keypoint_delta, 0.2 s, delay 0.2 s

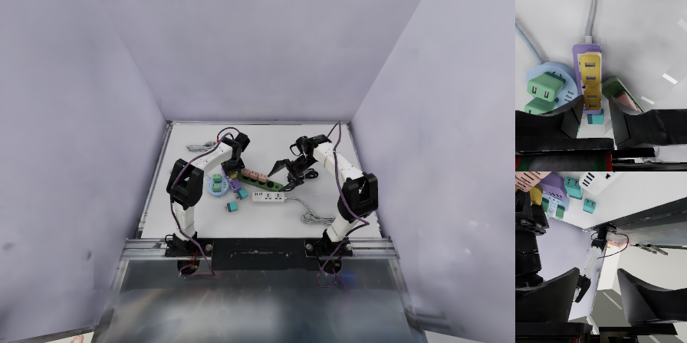R 81 738 394, -66 70 -26, 54 20 -82, 68. L -120 872 522, -21 94 29, 87 4 48, 47. Camera 944, 0 86 52, 100 0 0

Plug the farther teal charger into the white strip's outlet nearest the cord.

R500500500498499504502501496 L500466497495501497503500501
